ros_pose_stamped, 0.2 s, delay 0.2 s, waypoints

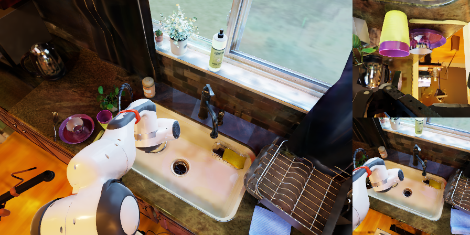R 378 484 170, -17 84 -52, -98 -20 0, 90. Camera 78 -28 1074, 46 29 -84, 54 -84 0
pose: {position: {x: 0.3777, y: 0.4837, z: 0.1700}, orientation: {x: -0.676, y: 0.551, z: 0.379, w: 0.310}}
gripper: {position: 0.0897}

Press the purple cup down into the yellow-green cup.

finished: true
